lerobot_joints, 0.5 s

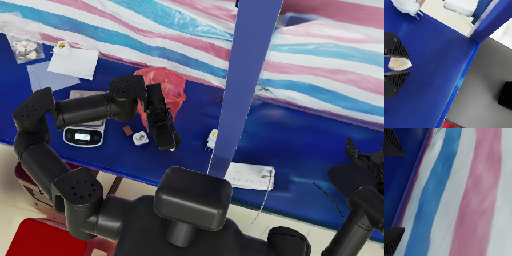R joints 3 -24 -34 -121 10 57 68, 483 -447 166, 75 29 -59, 38 -93 2, 108. L joints -65 58 -82 -115 -10 -7 -77, 317 137 68, -12 -22 -97, -46 88 -14, 24. Camera -104 -54 1572, 31 9 -95, 27 -96 0
{"right_j1.pos": 2.8, "right_j2.pos": -23.7, "right_j3.pos": -34.3, "right_j4.pos": -120.6, "right_j5.pos": 10.2, "right_j6.pos": 56.5, "right_j7.pos": 67.5, "right_grip.pos": 100, "left_j1.pos": -64.6, "left_j2.pos": 58.2, "left_j3.pos": -81.9, "left_j4.pos": -115.1, "left_j5.pos": -9.6, "left_j6.pos": -6.5, "left_j7.pos": -76.6, "left_grip.pos": 22}

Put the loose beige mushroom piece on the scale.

{"right_j1.pos": 2.8, "right_j2.pos": -23.7, "right_j3.pos": -34.3, "right_j4.pos": -120.6, "right_j5.pos": 10.2, "right_j6.pos": 56.5, "right_j7.pos": 67.5, "right_grip.pos": 100, "left_j1.pos": -86.9, "left_j2.pos": 88.1, "left_j3.pos": -103.2, "left_j4.pos": -99.7, "left_j5.pos": 1.1, "left_j6.pos": -14.5, "left_j7.pos": -64.5, "left_grip.pos": 19}
